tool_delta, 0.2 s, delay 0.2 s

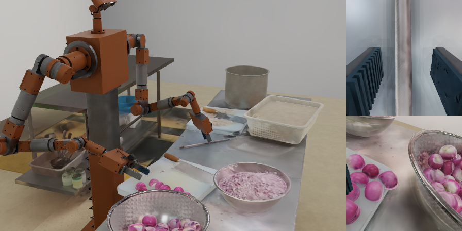R -123 762 1416, 88 34 -32, -23 -27 -93, 88. L 192 895 2080, 35 93 14, 38 0 -92, 37. Camera 933, 0 34 94, 100 0 0

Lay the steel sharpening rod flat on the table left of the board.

R502501500500500500500 L497500507500500500499
